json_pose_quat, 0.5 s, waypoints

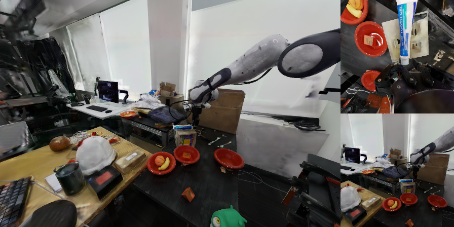R 760 -108 167, 4 6 -100, 72 -69 -1, 46. Camera 324 527 565, 70 -62 -36, -66 -75 1
{"arm": {"position": [0.760, -0.108, 0.167], "rotation": [0.019, -0.919, -0.394, -0.032], "gripper": 0.046}}

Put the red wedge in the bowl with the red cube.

{"arm": {"position": [0.752, -0.100, 0.198], "rotation": [0.018, -0.915, -0.403, -0.032]}}
